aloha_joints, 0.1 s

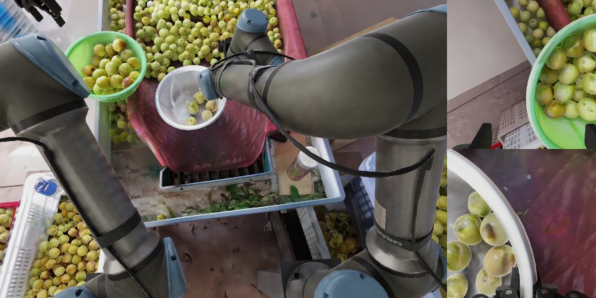R joints -67 -128 -97 -42 104 19, 630 -54 125, -2 24 -97, 8 -97 -24, 13. L joints -64 -145 -31 -100 87 52, 794 468 315, -6 -12 -99, -43 -89 13, 88. Camera 79 -21 915, 40 -2 -92, -6 -100 0
[-1.118, -2.528, -0.547, -1.747, 1.515, 0.908, 1.00, -1.169, -2.236, -1.684, -0.737, 1.823, 0.326, 0.15]

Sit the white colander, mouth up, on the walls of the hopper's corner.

[-1.118, -2.528, -0.547, -1.747, 1.515, 0.908, 1.00, -1.169, -2.221, -1.681, -0.750, 1.823, 0.327, 0.00]
